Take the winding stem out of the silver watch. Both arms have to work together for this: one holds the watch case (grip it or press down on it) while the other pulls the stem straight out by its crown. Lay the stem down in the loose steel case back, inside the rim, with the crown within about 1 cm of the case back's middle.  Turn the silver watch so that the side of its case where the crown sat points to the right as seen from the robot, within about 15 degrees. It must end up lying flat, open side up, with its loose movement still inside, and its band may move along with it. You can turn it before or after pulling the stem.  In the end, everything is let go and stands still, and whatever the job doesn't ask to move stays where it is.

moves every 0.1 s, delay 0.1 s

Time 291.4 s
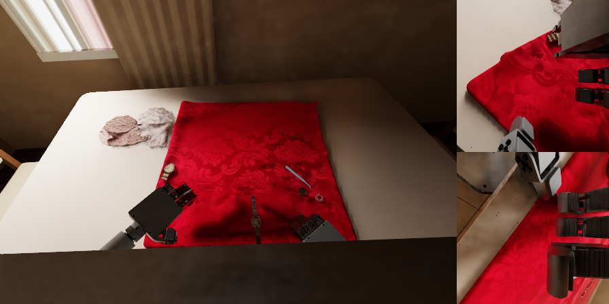C551 R561681295484595527511529405008e640618214 L457658307493600503522499598085e435613196 E500550

R500502500
R500503500
R500502500
hold
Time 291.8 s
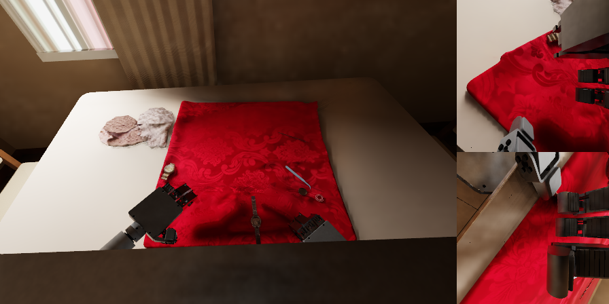C551 R561681296484595528510529405007e640618214 L457658307493600503522499598085e435613196 E500550

hold
hold
R500500499
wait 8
R500500500501500501491
R500501499502499501491
hold
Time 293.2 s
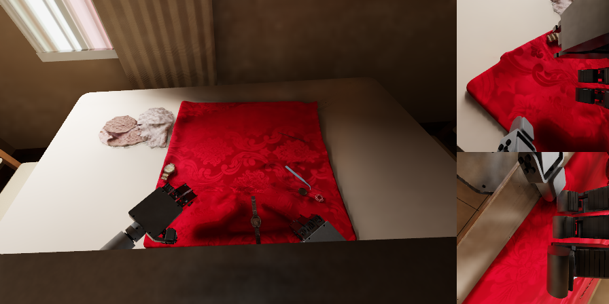C551 R561681295483594529511531405000e640618214 L457658307493600503522499598085e435613196 E500550

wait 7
R500500500
hold
hold
hold
R500498499
R500497499
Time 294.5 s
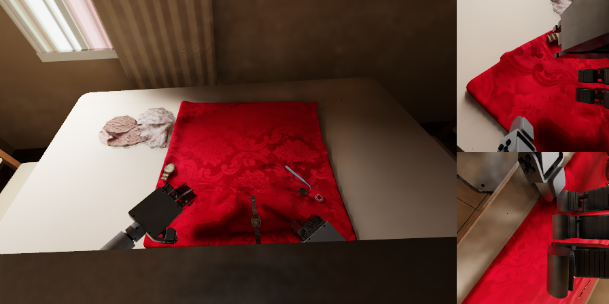C551 R561681295483594529511531406000e640618214 L457658307493600503522499598085e435613196 E500550

R499496499
R499494498
R498494496
R496495496
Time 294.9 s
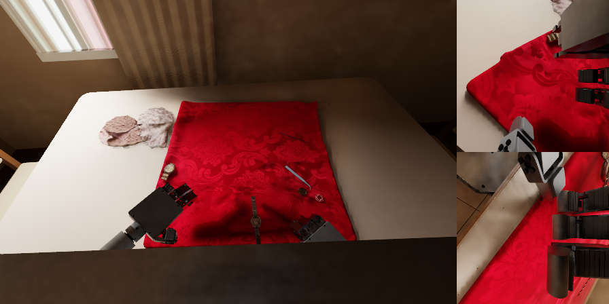C551 R560679294483594529511531405000e641618213 L457658307493600503522499598085e435613196 E500550

R497497497
hold
hold
hold
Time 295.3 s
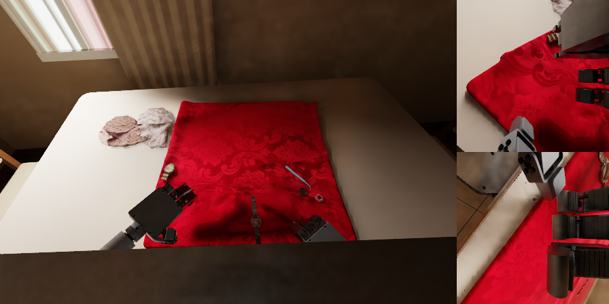C551 R560678294483594529511531405000e641617212 L457658307493600503522499598085e435613196 E500550

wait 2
R499495500
R498490500
R498491499498503501500
R497494497496506502500
R496494496494510503514
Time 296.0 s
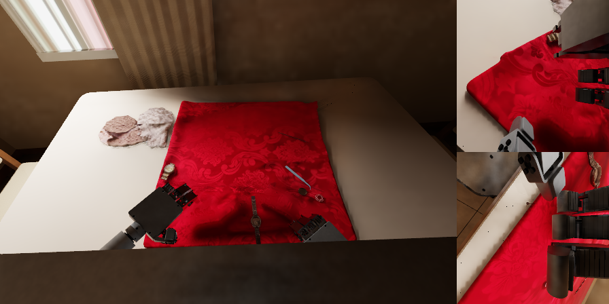C551 R558674293483595527507528404000e639616207 L457658307493600503522499598085e435613196 E500550

R495493495493512503512
R495493494493512503526
R495493493492513503519
R496495492492513503522
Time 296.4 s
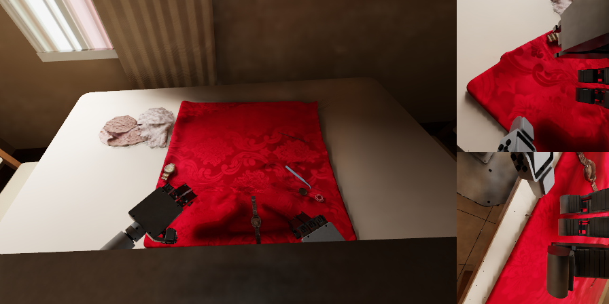C551 R557671291485597520488518402028e629614196 L457658307493600503522499598085e435613196 E500550

R496497491492512503516
R498499494496507502507
R499499494496506502500e492498494
R499500493495508501500e490497493
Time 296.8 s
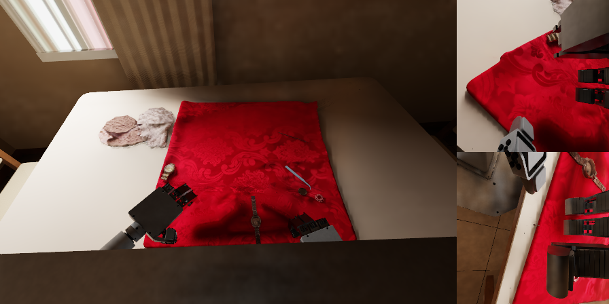C551 R556671287485598514476510404042e619612187 L457658307493600503522499598085e435613195 E500550

R498500492495508503500
R499500495497505502500
R500501495498504501500
R500501495497505501500
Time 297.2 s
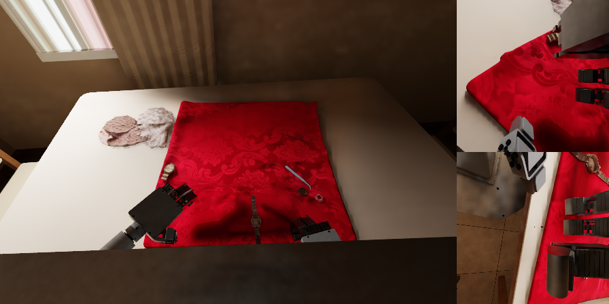C551 R555670285483598510467504406042e615610184 L457658307493600503522499598085e435613195 E500550

R500500495497505501500
R499500495497505501500e497500499
R500501495498504501500e501502502
R500502497499503501500
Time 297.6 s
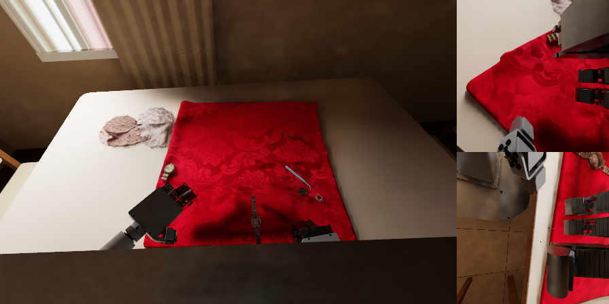C551 R555671282482598507460499408042e612609182 L457658307493600503522499598085e435613195 E500550

R500503498
R500503499499501500500
R500503499499501501500
R500503499499501501500e505505505
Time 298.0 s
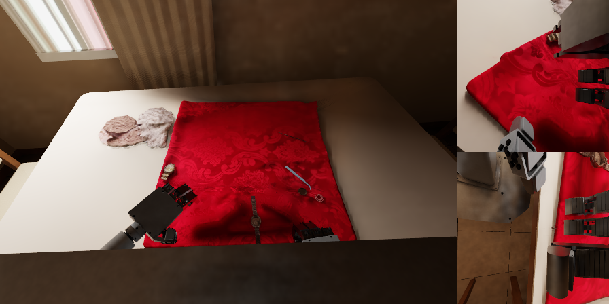C551 R555672282482598506459498409042e612609183 L457658307493600503522499598085e435613195 E500550

R500502499e505505505
R500502499500501500500
R500503498499502500500
R500502499
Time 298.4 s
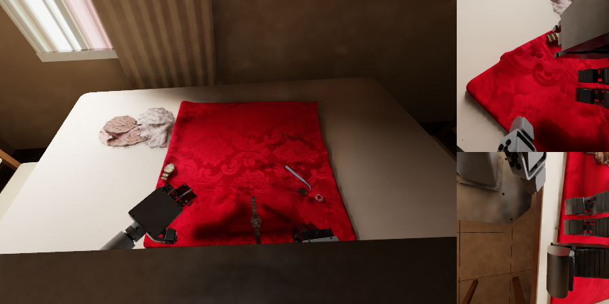C551 R555673281483598506457497410042e613610184 L457658307493600503522499598085e435613196 E500550

R500502500e505504505
R500503500e507505506
R500503500
R500502500
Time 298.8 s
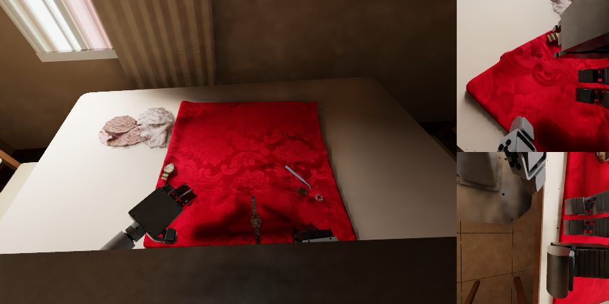C551 R555674281482598505456497410042e613611185 L457658307493600503522499598085e435613195 E500550

R500503499
R500503500
hold
hold
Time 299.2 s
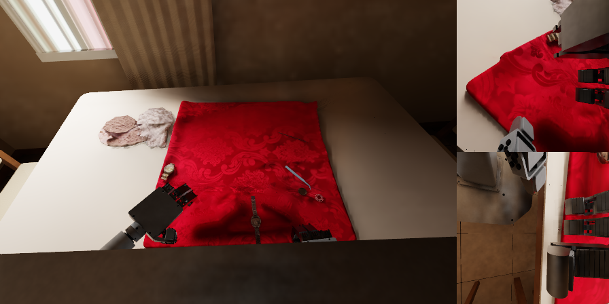C551 R555674281482598505456497410042e613612185 L457658307493600503522499598085e435613195 E500550

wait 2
R501500501
R501500502
R500500502
R501500502
R501501502
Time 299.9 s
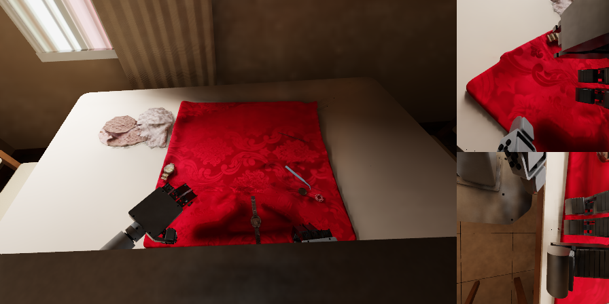C551 R555675281482598505456497410042e613612185 L457658307493600503522499598085e435613195 E500550

R501502502
R501501502
R500501501
R500502500
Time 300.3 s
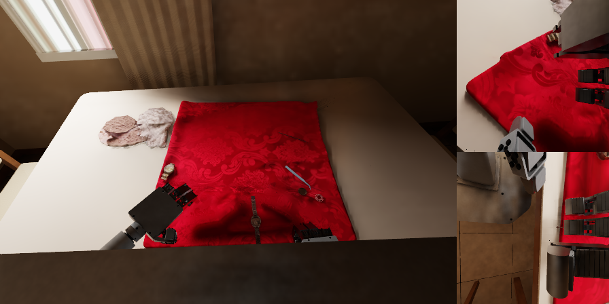C551 R556675282482598505456497410042e613612186 L457658307493600503522499598085e435613195 E500550

R500503500e504504504
R500503500e504504505
R501503500
R501502500
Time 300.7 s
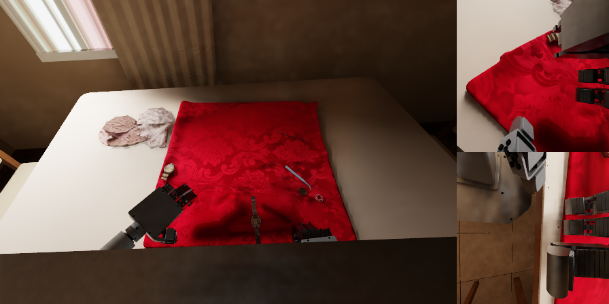C551 R556676282482598505456497410042e614613187 L457658307493600503522499598085e435613195 E500550

R501501501
R500502500
R500502500
R500502500
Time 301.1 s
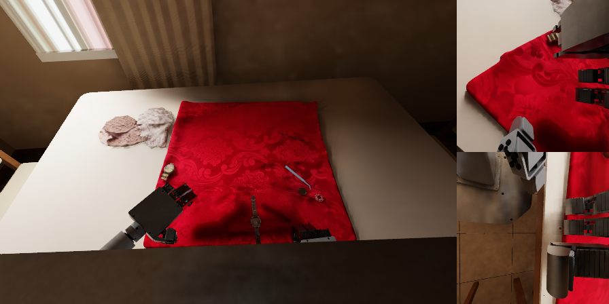C551 R555677282482598505456497410042e614614188 L457658307493600503522499598085e435613195 E500550

R500502501
R500502500
R501502500
R500500500
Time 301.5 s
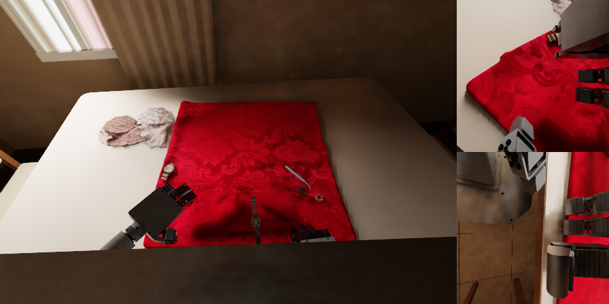C551 R555677282482598505456497410042e614614188 L457658307493600503522499598085e435613195 E500550

R500500500
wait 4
R500500499
R500500498
R500500498
R501500497
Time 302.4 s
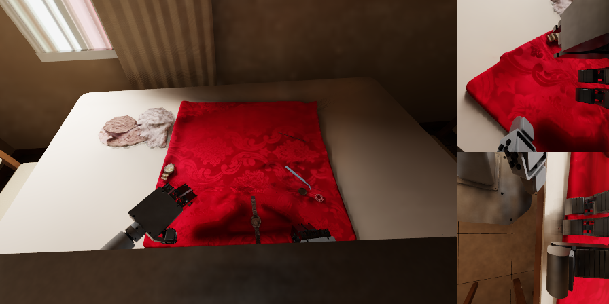C551 R555677282482598505456497410042e614614188 L457658307493600503522499598085e435613195 E500550

R501500497
R500501497
R500503498
R500502498
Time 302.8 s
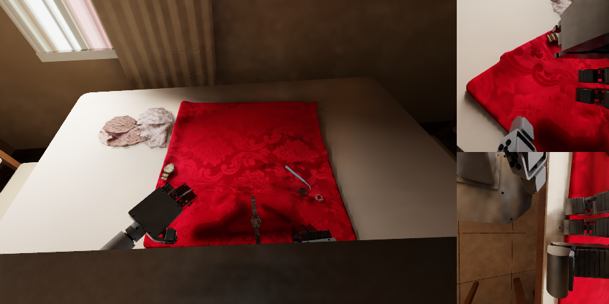C551 R556677281482598506456497410042e615614188 L457658307493600503522499598085e435613195 E500550

R500500498
R500500498
R500500497
R500500497
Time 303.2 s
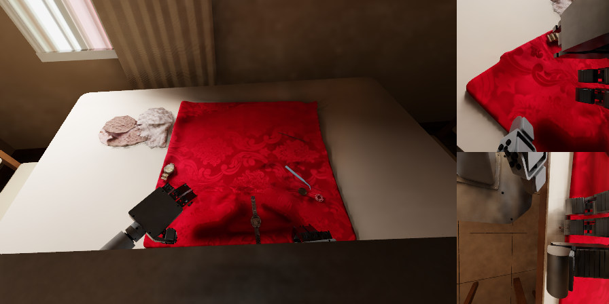C551 R556677281482598506456497410043e615613188 L457658307493600503522499598085e435613195 E500550

R500500498
R500500498
R500502498
R500503498
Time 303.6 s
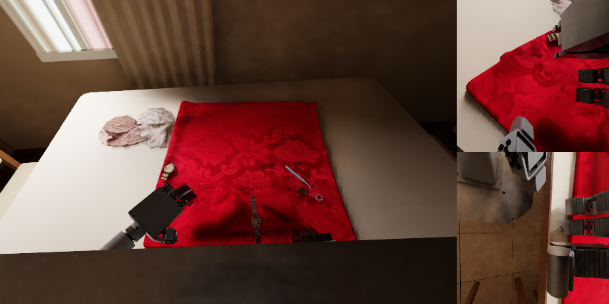C551 R556678280482598506456497410043e615613187 L457658307493600503522499598085e435613195 E500550

R500502497
R500500498
hold
hold
